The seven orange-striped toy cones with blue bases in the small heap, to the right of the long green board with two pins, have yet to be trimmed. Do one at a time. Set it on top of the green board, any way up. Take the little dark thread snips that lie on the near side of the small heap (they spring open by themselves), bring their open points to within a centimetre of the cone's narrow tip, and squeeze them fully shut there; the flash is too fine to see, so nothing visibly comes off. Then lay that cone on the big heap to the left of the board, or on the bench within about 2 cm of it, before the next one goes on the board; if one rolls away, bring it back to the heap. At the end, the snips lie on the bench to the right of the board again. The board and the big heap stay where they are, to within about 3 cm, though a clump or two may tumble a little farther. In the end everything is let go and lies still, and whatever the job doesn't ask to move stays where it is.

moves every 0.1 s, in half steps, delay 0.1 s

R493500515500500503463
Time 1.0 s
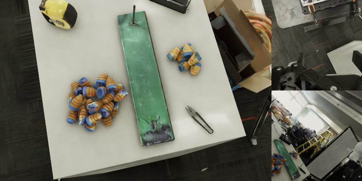C575 R576626220502595469402509520088e550524130

R488500529501500506463
R468500569504498508466
R453500608507494508477
R440502644511486509486
R431506665512478507495
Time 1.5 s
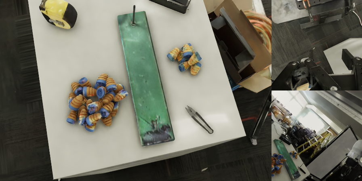C575 R571625230500596473402505519052e550524136

R427508677512474507500
R426508681514472508500
R427508682512470507500
R430506682513470506500
R432506683513468503500
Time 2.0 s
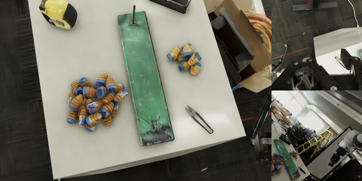C575 R557626260500598482400501502052e549526157

R429506684513468503500
R428510685515468504500
R427516687515468504500
R429532684515468504500
R430546682513470506500
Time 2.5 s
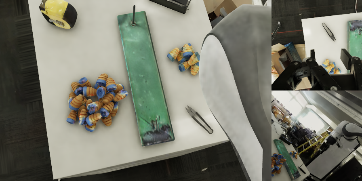C575 R544627291502600492402501483052e545535178

R437578667513472506500
R443604653512472507500
R459622613509480505500
R474628579505486504500
R486602547503492502500
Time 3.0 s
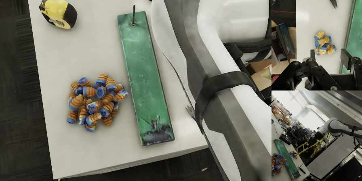C575 R535644314501600498405500469052e543548196

R492572527503494502500
R495536516
R494510511
R495498506
R495496506
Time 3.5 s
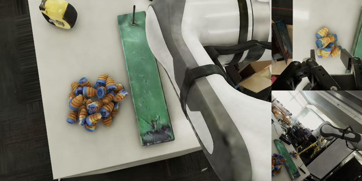C575 R534654316501600499405500468052e542554202

R495498503
R496500502
R496502502
hold
hold
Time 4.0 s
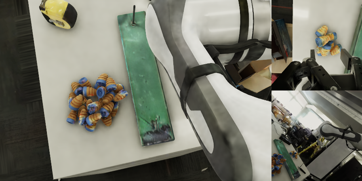C575 R534653317500600500406500467052e542554202

hold
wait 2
R505510494500474500500
R509518489500446500500
R513540487500440500500
R516556487498446499500
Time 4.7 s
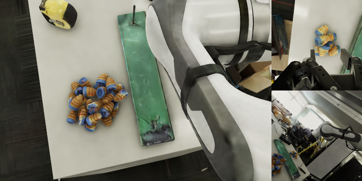C575 R533655317499600500414499450052e543554202

R516566490500464497500
R511570493501478496500
R509552495501490496500
R507532495501494496500
R508512496
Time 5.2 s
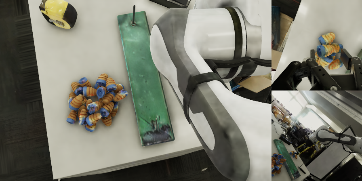C575 R534666316498600499422498438052e544556204

R510500497
R511496496
R511496496
R508498496501500496460
R505498494500500497460
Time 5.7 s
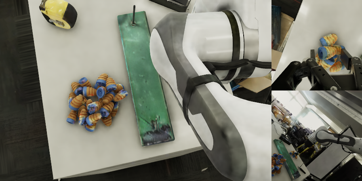C575 R535667316499600500423499437050e544557204

R502498494498502499460
R499498494498502499467
R501496496498502499470
R501496496498502499470
R499496494500502500470
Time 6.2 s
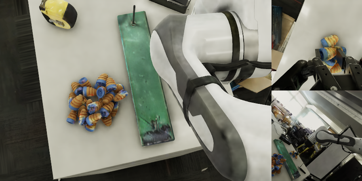C575 R535667316500600500423500436035e545557204

R499498494
R500498497
hold
hold
hold
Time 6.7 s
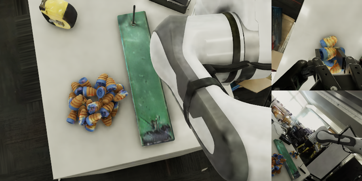C575 R535667315500600500423500437035e544556204

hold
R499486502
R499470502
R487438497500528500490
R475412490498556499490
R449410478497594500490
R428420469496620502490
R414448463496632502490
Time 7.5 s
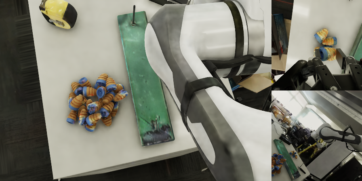C575 R530654315500600502405501470035e542552200

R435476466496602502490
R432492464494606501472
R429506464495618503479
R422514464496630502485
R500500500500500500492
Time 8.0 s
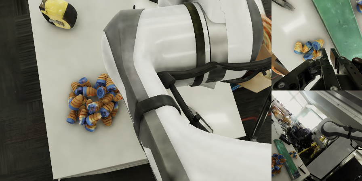C575 R518651310500600501406500535011e536548196

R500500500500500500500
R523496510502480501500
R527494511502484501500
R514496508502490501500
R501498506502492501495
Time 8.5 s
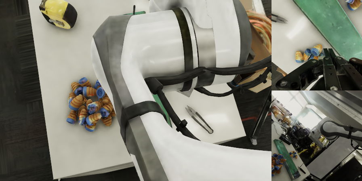C575 R517652308501600500411501546005e534548195

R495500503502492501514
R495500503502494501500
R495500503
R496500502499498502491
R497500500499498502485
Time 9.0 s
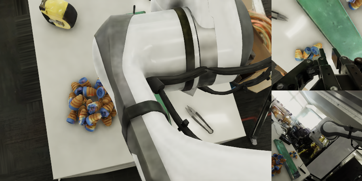C575 R516651309501600501410500543016e534548195

R499500502499500502489
hold
hold
hold
hold
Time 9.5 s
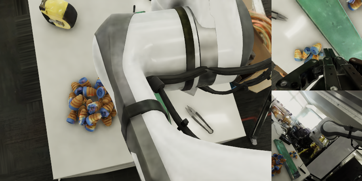C575 R516651309500600501410500543004e534548195

hold
R502488501
R504476501
R529468505500466500496
R553466507498432499514
R576476507498400499540
R586488507497380500540
R585506506497368498538
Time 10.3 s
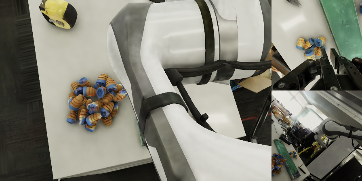C575 R523648311499600502401499511018e537547195

R579520506497364498529
R563538507498360496520
R552556508498360496511
R537576509500384497500
R524590511501408498500
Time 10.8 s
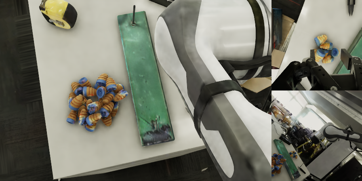C575 R537654311499600499432498427052e545549198

R512580514504442498500
R504566514504468498500
R501538511504484498500
R501516511504492498500
R503502512506496499500
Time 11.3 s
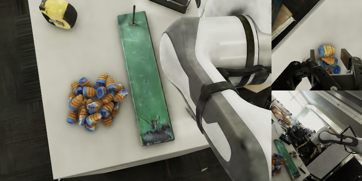C575 R538665311499600498451497413052e547553202

R504498511
R504498511
R505498509
R505500507
R503500502
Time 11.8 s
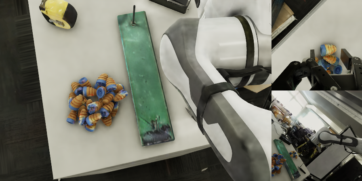C575 R538665313499600500452499412052e547554202

hold
hold
hold
hold
hold
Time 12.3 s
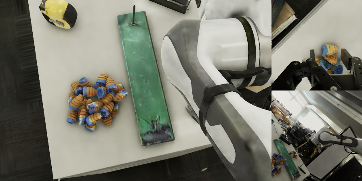C575 R538665313499600500452500412052e548554202

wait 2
R498504496498500499500
R495508493
R495522491498498496500
R493534492
R494542495
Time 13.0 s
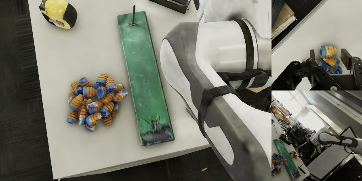C575 R538667312500600500453500412052e548554202

R496546499
R498536503
R500526503
R499514504
R501508506
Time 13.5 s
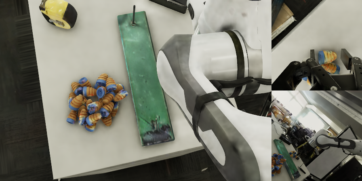C575 R537672310500600499453499412052e548555203

R501506506
R501506506
R501506506500500500460
R501508506500500500460
R501508506500500500460
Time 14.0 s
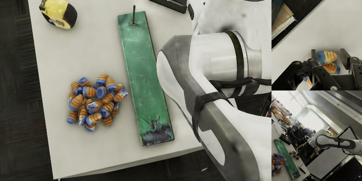C575 R537673310500600499453499412044e548555203

R501506506500500500466
R501504506500500500471
R501504506500500500471
R501504506500500500471
R501504506
R501504506
R501504506
R501490506
R501474506
R499436504500518500490
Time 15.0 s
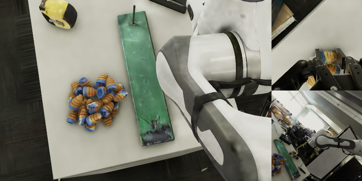C575 R537673311500600499453500412034e547555203

R494398501500536500490
R483370492497574500490
R471352479496604502490
R451356469495626503490
R433370462495636503490
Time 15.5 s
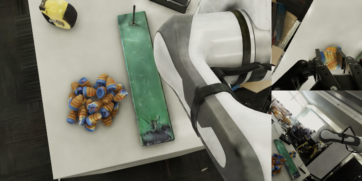C575 R535655314501600502419502442034e544551199

R412402456495642503490
R396428454495642503490
R392466453495640503490
R418484458495604503490
R419502457493606505490
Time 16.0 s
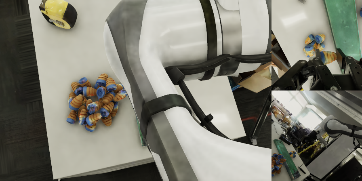C575 R517644311502600503402501522034e536547194

R434536458493616505490
R437568460493632505490
R454596468495608503490
R470614476498580503490
R488598483498546503490
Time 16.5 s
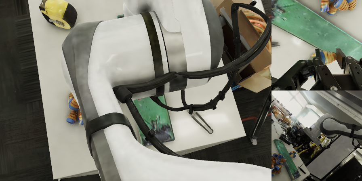C575 R506655306502600501438501578034e529549195

R498574486498526503490
R500542487496512505490
R497522488498508506490
R496510486498504506490
R494506485498504506490
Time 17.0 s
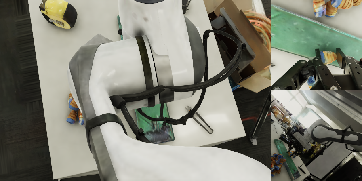C575 R507666306502600501446501584034e527553198

R495504483
R495502483
R495500483
R495498483
R497496485
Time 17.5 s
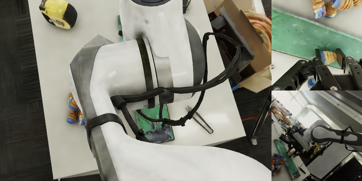C575 R506667306501600500447501585034e527553198

R499494489
R499492492
R501492493
R499492494
R501494496
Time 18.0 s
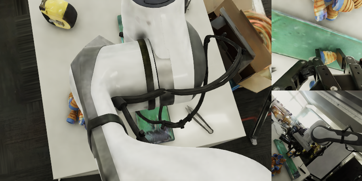C575 R506667305500600500448501585034e527553198

hold
hold
hold
hold
hold
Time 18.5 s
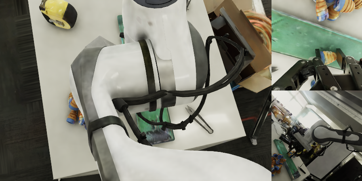C575 R506666304500600499448501585034e528552197

hold
hold
hold
R499506502
R499510502
R499510502501500498514
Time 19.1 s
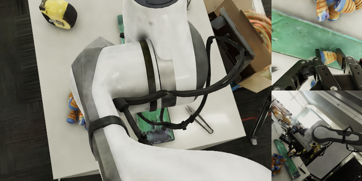C575 R506666304500600499447500585034e528552197

R500510503501500498513
R499494504501500498513
R501478506501500498506
R514440496501518498500
R525406484501538498500
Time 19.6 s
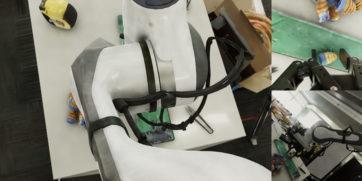C575 R506665304499600500448500585048e528550196

R560398456498580499492
R589404425497612498492
R611438399496634499495
R617466384496644499500
R615506380496648499500
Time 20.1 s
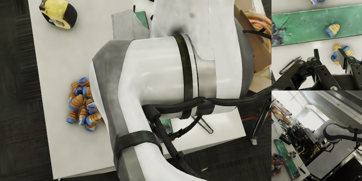C575 R519651298500600501499499600039e532542188

R608532386498650499500
R578564414501618498500
R551584438503584500500
R522574466503550500500
R506560487504528498500
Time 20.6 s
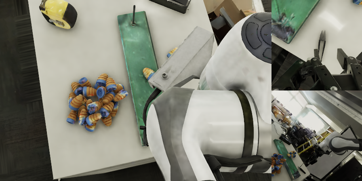C575 R536660281500600498566502575039e536535179

R499532504504516498500
R497514513502510497500
R498504516502508497500
R499500517502506497500
R499498517502506497500
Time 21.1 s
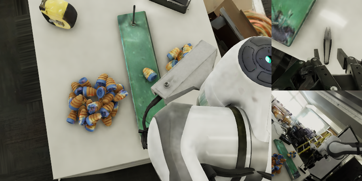C575 R537666278499600498571502570039e536536180

R501498518502506497500
R499500517502504497500
R500500516
R503502512
R504502508
